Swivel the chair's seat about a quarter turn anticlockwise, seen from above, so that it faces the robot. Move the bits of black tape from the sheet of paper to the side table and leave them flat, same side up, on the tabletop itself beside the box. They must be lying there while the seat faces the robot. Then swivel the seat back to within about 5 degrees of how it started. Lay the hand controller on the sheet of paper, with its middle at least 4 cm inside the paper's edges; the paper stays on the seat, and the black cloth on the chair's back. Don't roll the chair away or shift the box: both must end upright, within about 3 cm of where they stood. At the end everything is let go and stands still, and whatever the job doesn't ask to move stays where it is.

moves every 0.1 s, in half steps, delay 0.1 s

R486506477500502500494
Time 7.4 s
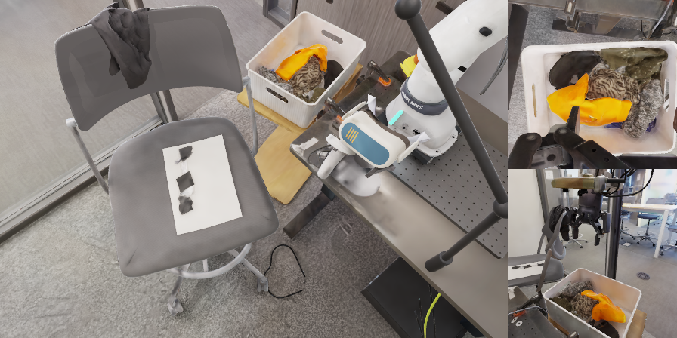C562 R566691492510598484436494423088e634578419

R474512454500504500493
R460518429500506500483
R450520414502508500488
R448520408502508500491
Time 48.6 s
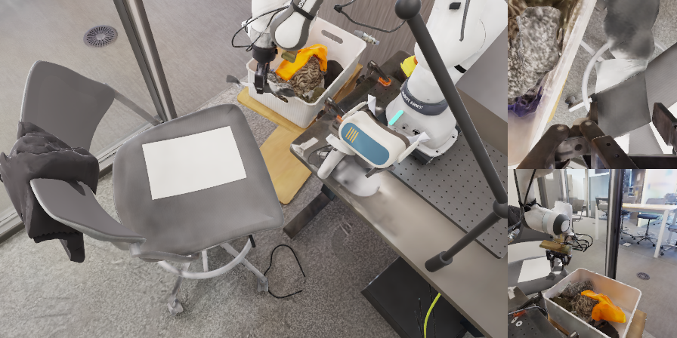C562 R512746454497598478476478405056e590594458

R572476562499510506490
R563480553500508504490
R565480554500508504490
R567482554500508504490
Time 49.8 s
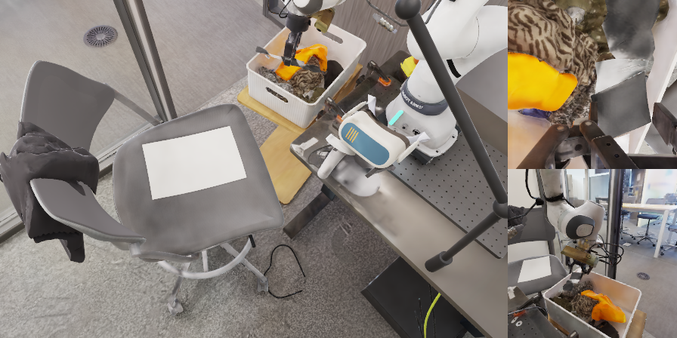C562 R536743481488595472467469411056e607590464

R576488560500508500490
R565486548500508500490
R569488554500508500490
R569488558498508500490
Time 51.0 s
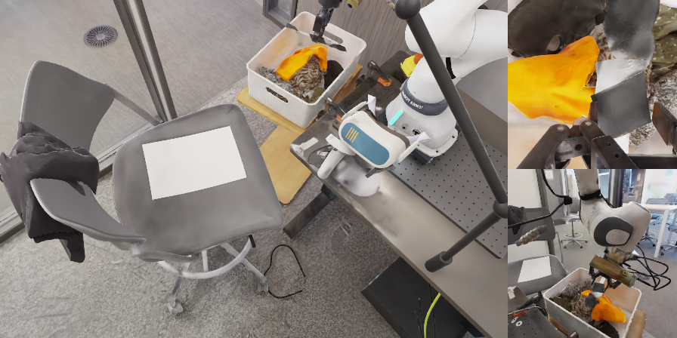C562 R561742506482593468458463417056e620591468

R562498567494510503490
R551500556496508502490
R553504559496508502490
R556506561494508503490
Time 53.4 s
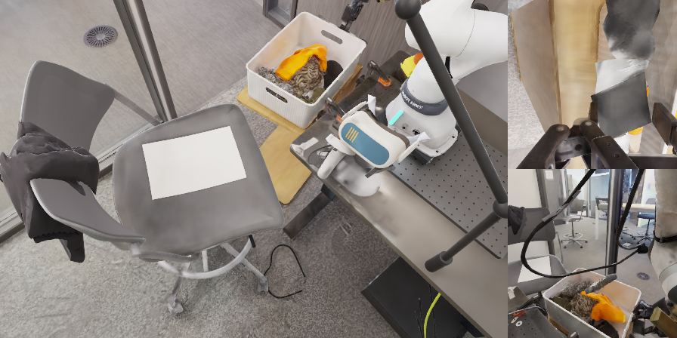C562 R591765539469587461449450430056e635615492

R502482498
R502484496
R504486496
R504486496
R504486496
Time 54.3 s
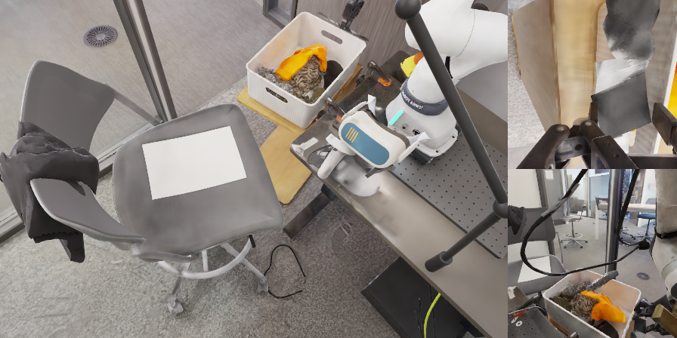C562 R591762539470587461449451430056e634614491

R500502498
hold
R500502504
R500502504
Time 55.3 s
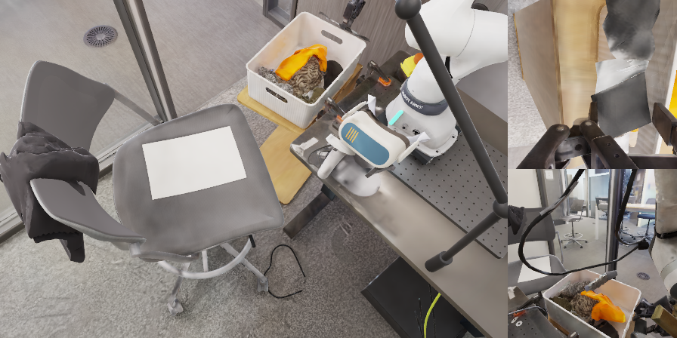C562 R593763540470588463447452430056e635614491

R502588498504498496490
R498594496502496496490
R498580500502496496490
R498572504502494496490
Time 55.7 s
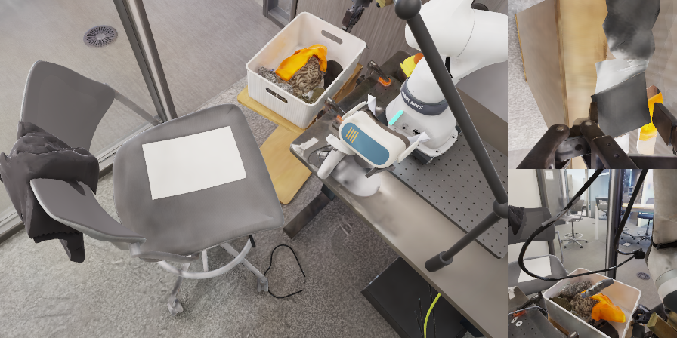C562 R592772537469588463446452431056e635618494

R499562512504494496490
R501558512504494496490
R501554512504494496490
R499552506502494496490
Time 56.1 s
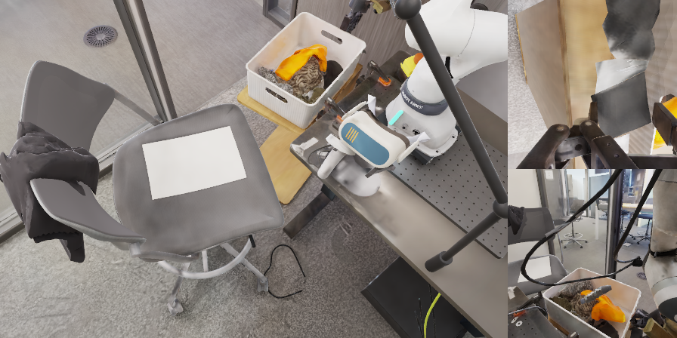C562 R592776538470588464446453430056e635622496

R499550506502494496490
R499550506502494498490
R501550506502494498490
R500550504502494498490
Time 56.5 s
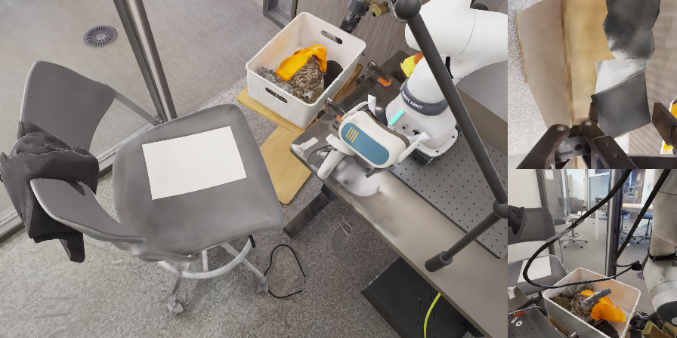C562 R592779537469588464446453431056e634624497

R500544504502494496490
R501538506502494496490
R501532506502492496490
R501528506502492496490
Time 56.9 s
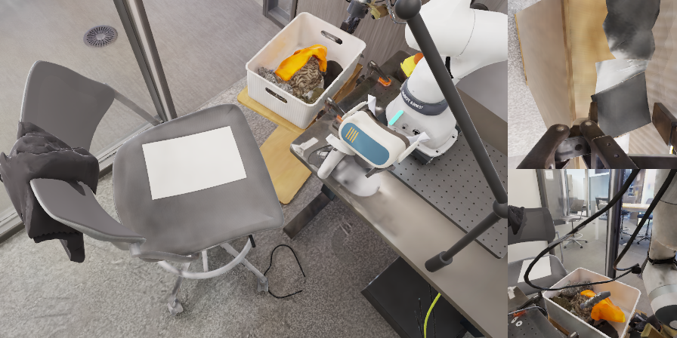C562 R592781537469588464446452431056e634626498

R503528506502492496490
R503528506502494496490
R503526506
R503520506
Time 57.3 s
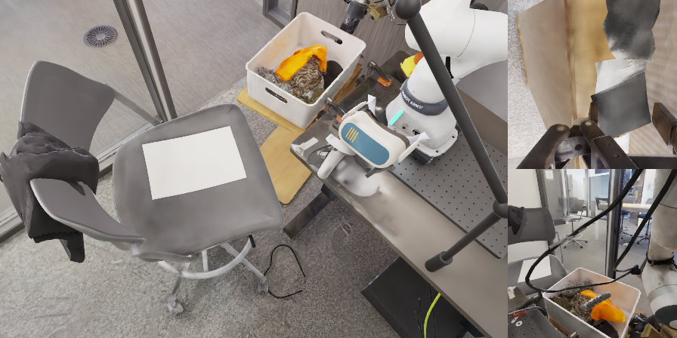C562 R592783537471588463447453429056e633627499

R503510506
R503502506
R502496504
R502494502
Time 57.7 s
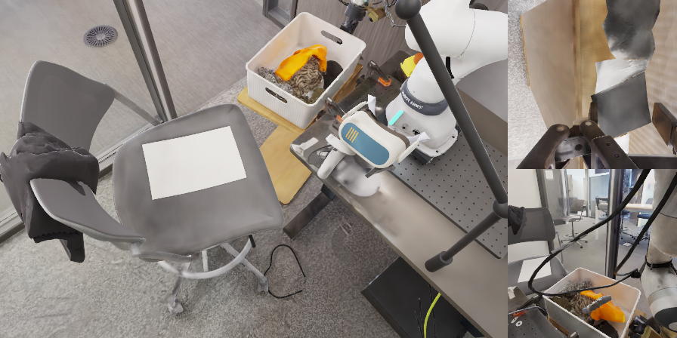C562 R592785538472589464447454429056e632629499

R500494498
R500494496
R500496496
R500496496
R500494496
R500496496
R502496496
R500496496
R500496496
R500494496
R500494498
R500494498
R500496500
hold
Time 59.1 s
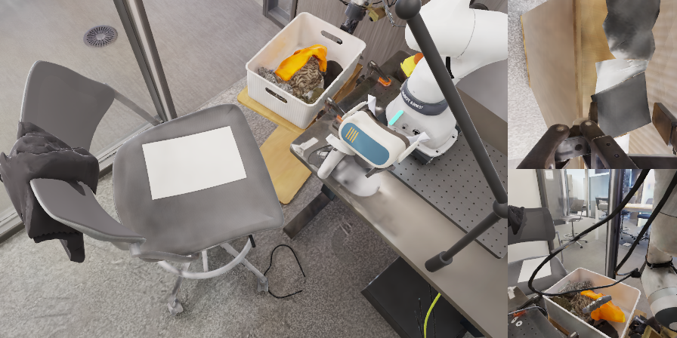C562 R592785538472589464447454429056e633629499

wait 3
R498506498
R496510498
R496512498
R494516499
R494522499
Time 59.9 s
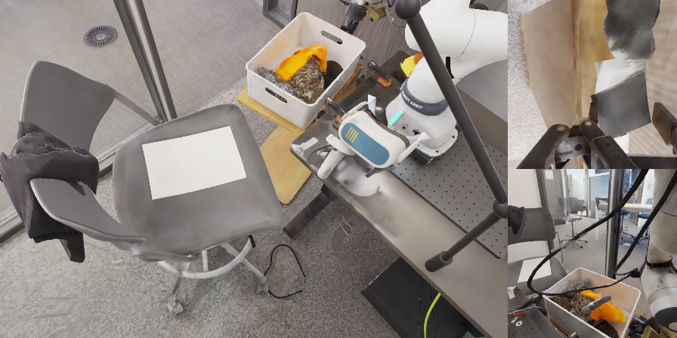C562 R592785537472589463447454429056e633629499

R492528499
R492532501
R490536501
R490540501
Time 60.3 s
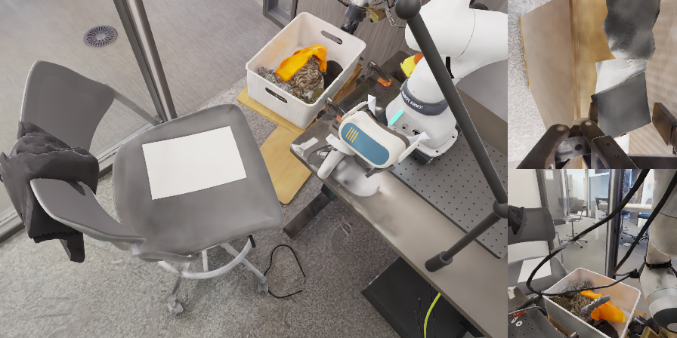C562 R592786537472589463447454429056e633629499

R488542499
R488542499
R488544499
R500500500
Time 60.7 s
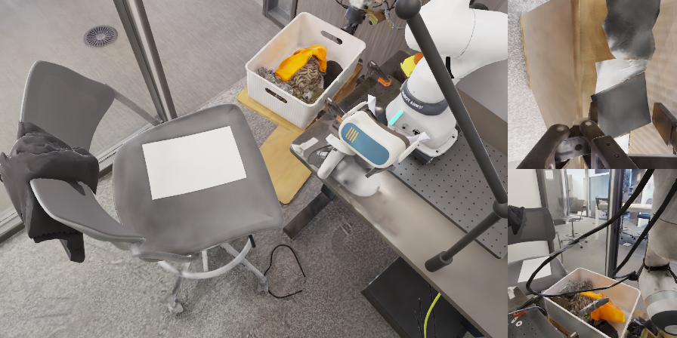C562 R592788536472589464446454429056e633630500

R500500500
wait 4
R500504498
R500510498
R498516496
R498522496
R498528496
R498528498
R498534496
R496538496
R496542496498498502490
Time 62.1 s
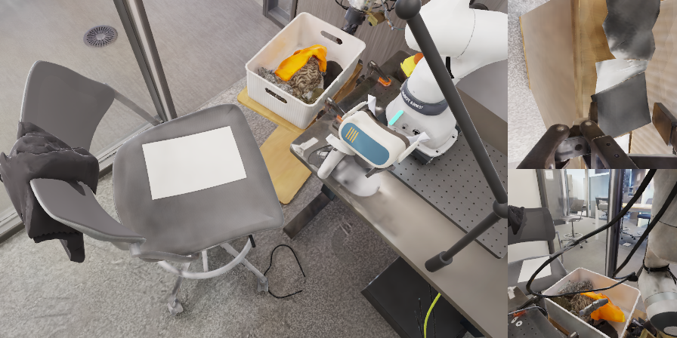C562 R592789536472589464446454429056e633631500

R494546499
R494548499
R494548501
R496548500
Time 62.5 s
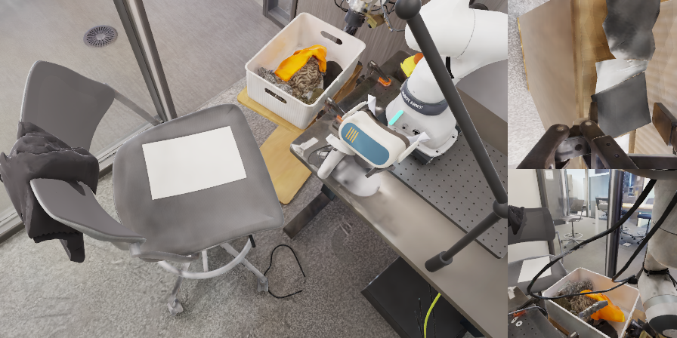C562 R592792535471588463446453430056e633633501

R496548502
R496548502
R496544502
R500500500500500500490
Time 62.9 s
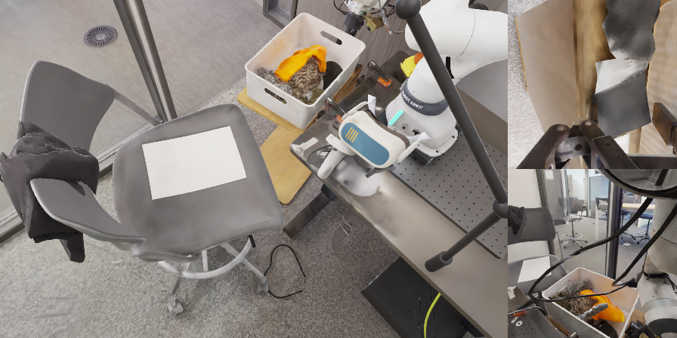C562 R591794535471588462446453430056e633635502

R500500500
hold
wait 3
R500500498500500500514
R500500500500500500507
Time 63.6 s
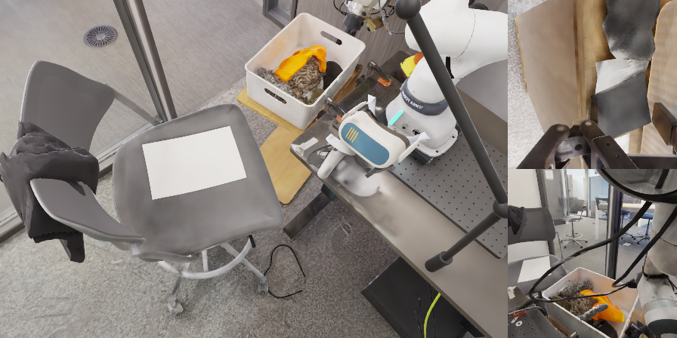C562 R591794535471588462446453430056e633636502

R500500500500500500507
hold
hold
hold
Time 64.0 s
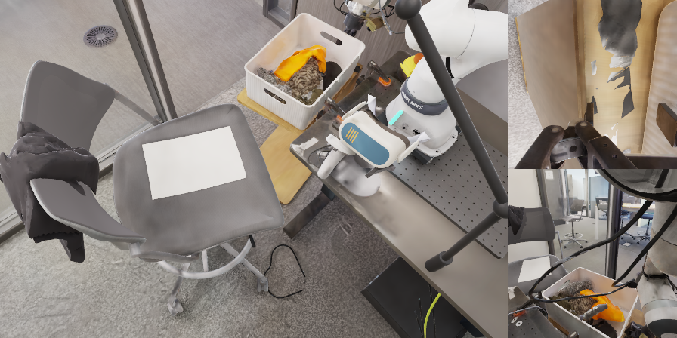C562 R592794535471588463446453430062e633635502

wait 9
R503476506
R507450509
R516404519
R524366526
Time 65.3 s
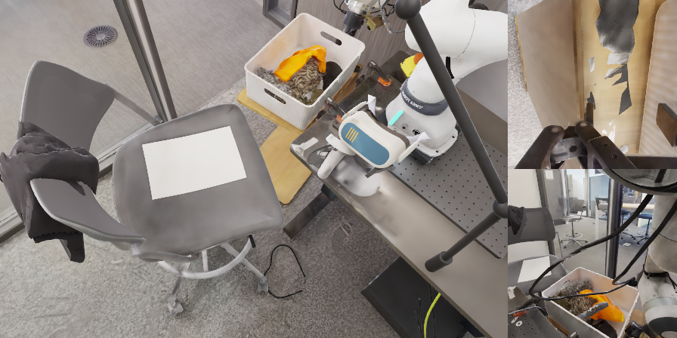C562 R591790536471588462446452430062e632631500

R533340529502494498500
R537328527504490496500
R538326523506484495494
R540330517507478493494
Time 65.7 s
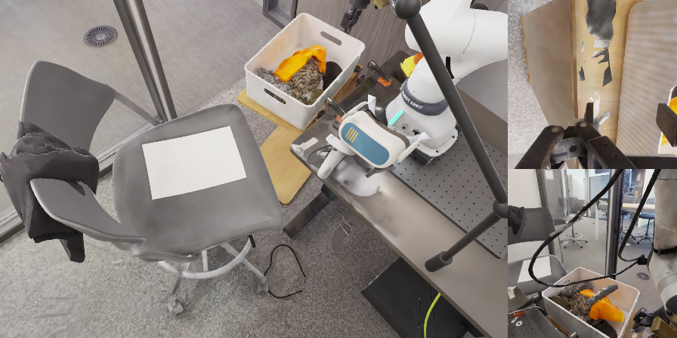C562 R594768542473589463449454427062e631617493

R521342490509470491489
R503354466511464489494
R480398437509466489491
R467438421509470487500
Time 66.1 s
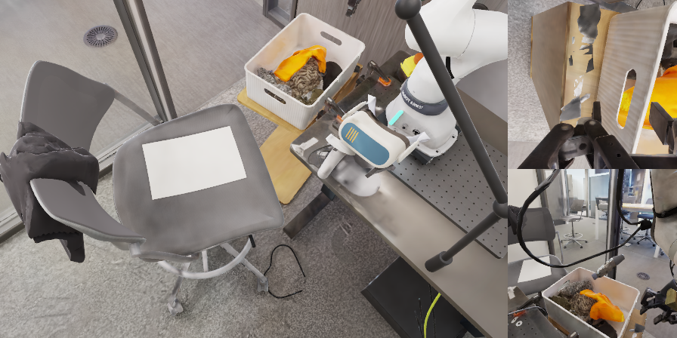C562 R593745541481591463459459419050e629603483

R462470413507474489500
R478490436507482491500
R479498444509486491500
R477500448511488491500
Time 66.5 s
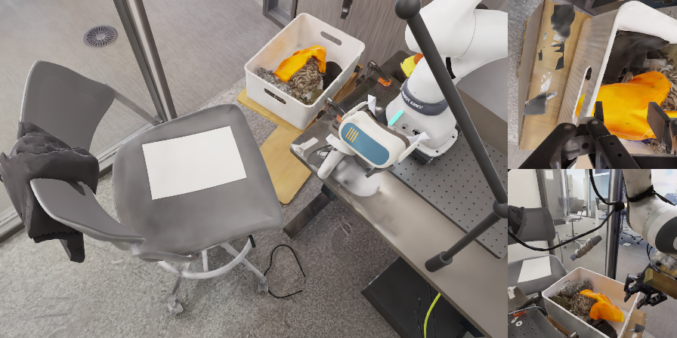C562 R585741528488592462468460414046e624596475

R467500443511486491500
R472498456511490491500
R468496455513488491492
R466494453513488493492
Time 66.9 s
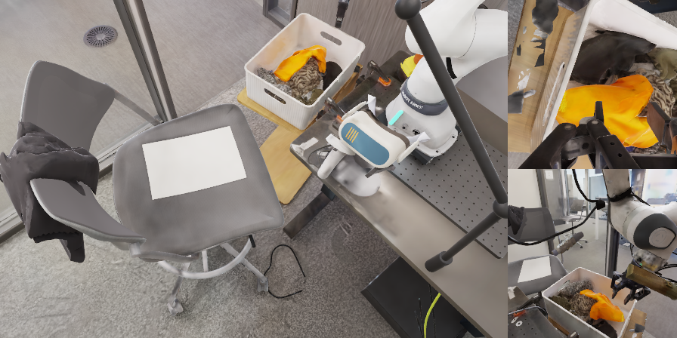C562 R578742519493592463474462411045e620593471

R459494445513486493494
R468494457511490493500
R466494457513490493500
R464494455513488493500
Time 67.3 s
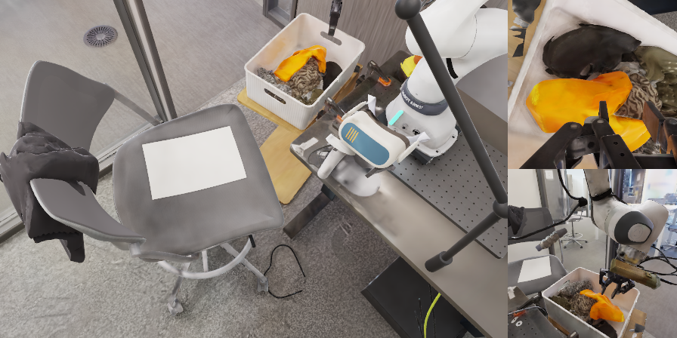C562 R571742509497593464479464409039e617591467

R457494448513486493500
R464494461511488493500
R460494459513488493492
R458494458514488495492
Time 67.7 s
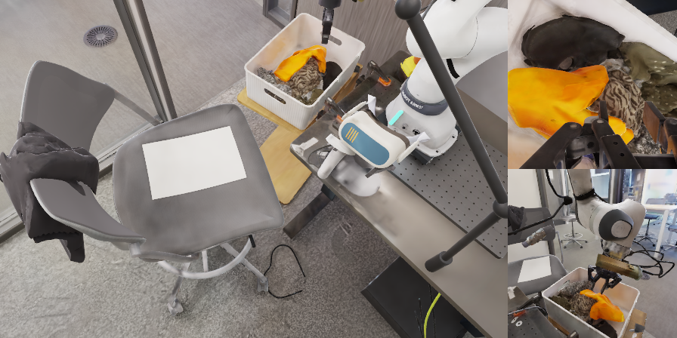C562 R565742500502594466485467407038e613589463

R451494450514488495494
R460494461514490495500
R458494462514488495500
R454494460514488497500
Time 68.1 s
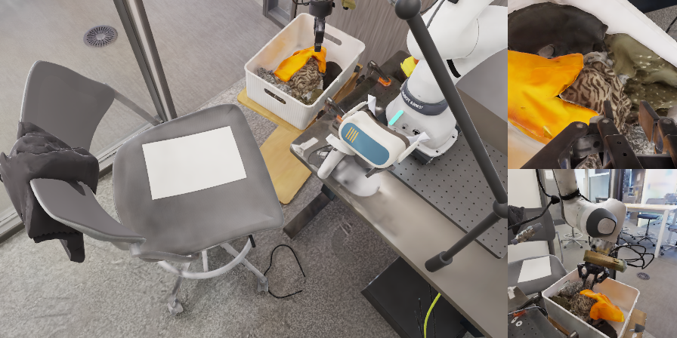C562 R558742490506595469491469405031e610588460

R448494452514486497500
R455494464512490497500
R452492460514486499493
R448492458516484499493
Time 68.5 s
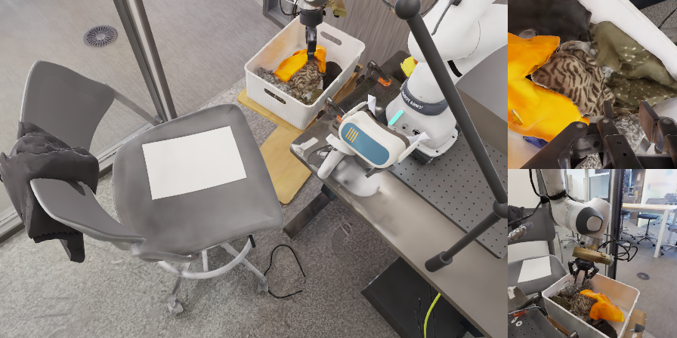C562 R551742481510595471497471404030e606587457

R442494453516482501493
R450494462514486501500
R448494460514484503500
R446494459516482503500
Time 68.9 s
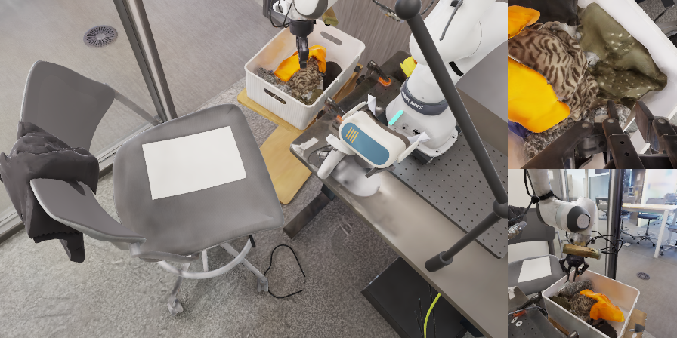C562 R544742472514596476506475403023e603587455

R437494451516480503500
R446494461514484503500
R440494457514482503493
R436494458514482505493
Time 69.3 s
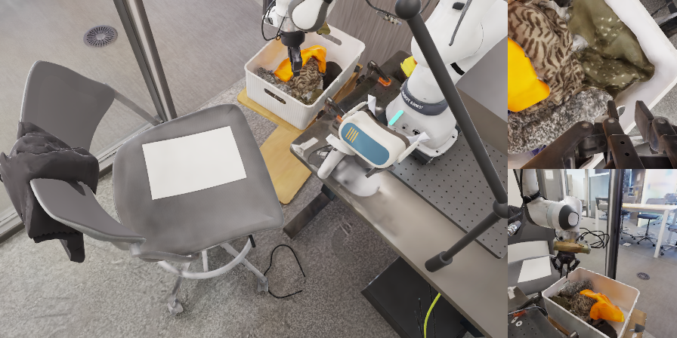C562 R538741463517597482516479403022e600587451

R427494450514480505494
R434496462512484505500
R428498456510484505500
R425500452510482505500
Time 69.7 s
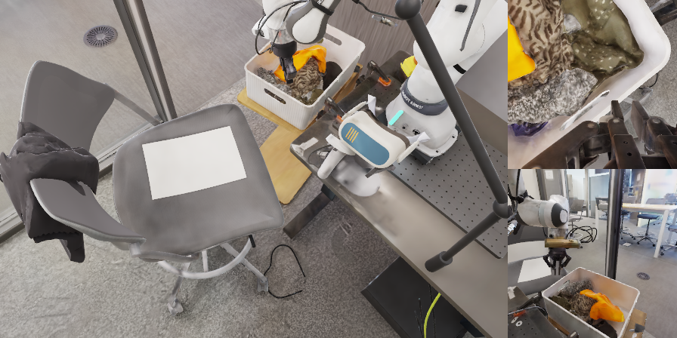C562 R532740454518598489526485405016e596587448

R417502445510480503500
R428504454508484503500
R427504450506484501492
R425504450508484501492
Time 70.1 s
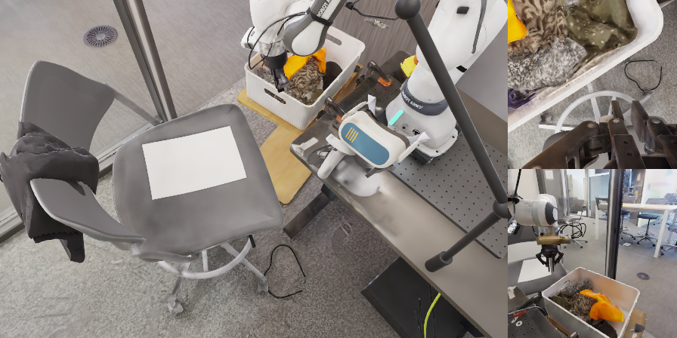C562 R524740445517598495536489407014e592588446

R419504445508480501494
R430504456508486501500
R427504452508484499500
R425506450508484499500
